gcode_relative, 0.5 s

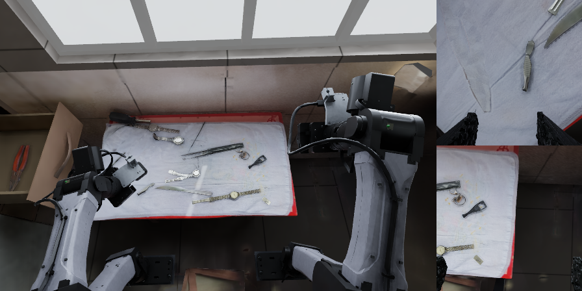R 280 -272 297, 44 2 -90, 1 -100 -1, 94. L 240 269 100, 33 -6 -94, -72 -66 -20, 46. Camera 7 -25 821, 45 0 -89, -3 -100 -2

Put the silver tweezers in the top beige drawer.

T2 G91 G1 X-1.4 Y-3.2 Z-25.1 A0.1 B-0.1 C-0.3 S45.9
